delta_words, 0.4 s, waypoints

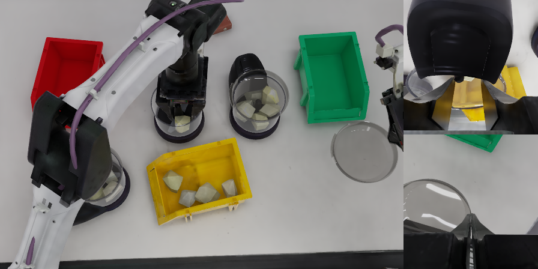R 322 701 269, -17 91 39, 91 -1 41, 3. L -40 790 352, -1 100 0, 100 1 -6, 38. Camera 868, 0 93 36, 100 0 0

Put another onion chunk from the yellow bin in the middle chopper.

R tipaway 0 close 3 L left 3 up 105 near 15 tipaway 12 ccw 4 tipright 6 close 1
